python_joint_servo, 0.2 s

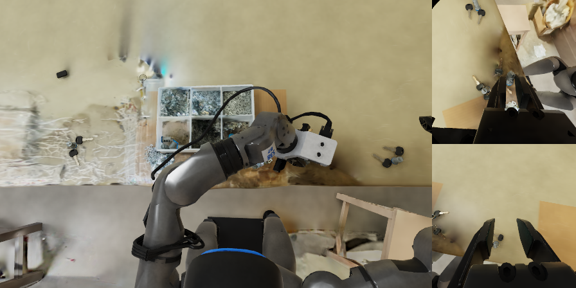R joints -87 -87 60 49 49 48 61, 327 -390 129, 63 11 -77, 18 -98 0, 36. L joints -118 12 -90 34 -64 33 -57, 250 -145 70, -23 -52 -83, -93 37 2, 13. Camera 150 6 701, 21 6 -97, 1 -100 -6
right.servo_j([-1.511, -1.527, 1.039, 0.862, 0.851, 0.846, 1.064])
right.gripper.move(0.036)
left.servo_j([-2.058, 0.212, -1.564, 0.595, -1.113, 0.579, -0.992])
left.gripper.move(0.013)

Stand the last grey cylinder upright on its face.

left.servo_j([-1.991, 0.164, -1.463, 0.621, -1.221, 0.633, -0.774])
left.gripper.move(0.000)
